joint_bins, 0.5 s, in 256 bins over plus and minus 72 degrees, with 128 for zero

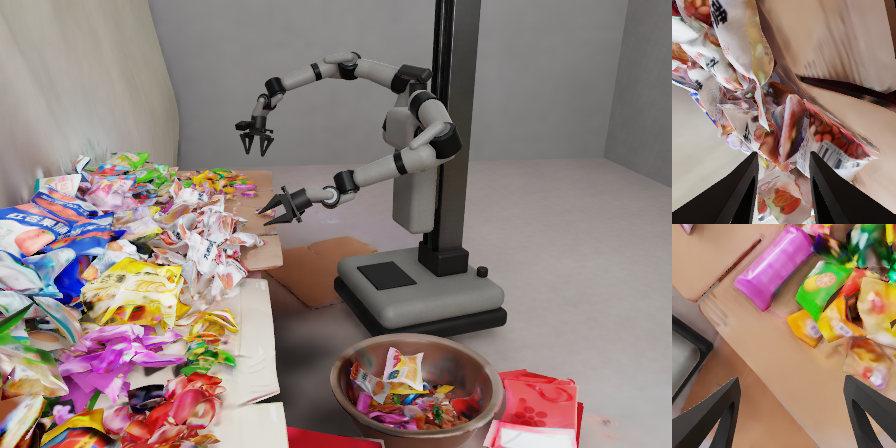R joints -108 48 -113 -63 68 34 -54, 461 -366 108, 19 17 -97, 65 -76 0, 67. L joints -55 68 -66 -107 -42 17 -9, 572 256 70, 90 -14 -40, -27 55 -79, 33. Camera 901 1768 613, -31 -88 -34, -94 33 0

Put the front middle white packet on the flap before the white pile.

128 128 128 128 128 128 128 191 128 128 128 129 127 127 128 95
